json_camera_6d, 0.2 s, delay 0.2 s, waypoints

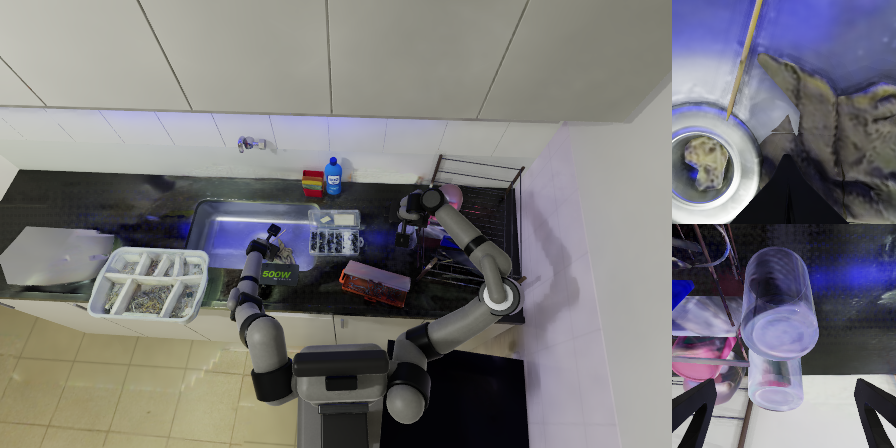R 232 -15 1200, 18 23 96, -97 -14 21, 89. L -270 118 1546, 19 17 97, 88 41 -24, 0. Camera 1282, -2 -47 -88
{"right": {"position": [0.232, -0.015, 1.200], "rotation": [-0.178, 0.964, -0.195, -0.968, -0.136, 0.212], "gripper": 0.089}, "left": {"position": [-0.270, 0.118, 1.546], "rotation": [0.437, -0.897, 0.068, 0.879, 0.410, -0.244], "gripper": 0.000}}

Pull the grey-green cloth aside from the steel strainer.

{"right": {"position": [0.232, -0.015, 1.200], "rotation": [-0.178, 0.966, -0.186, -0.968, -0.138, 0.208], "gripper": 0.089}, "left": {"position": [-0.248, 0.123, 1.545], "rotation": [0.443, -0.891, 0.096, 0.878, 0.411, -0.245], "gripper": 0.000}}
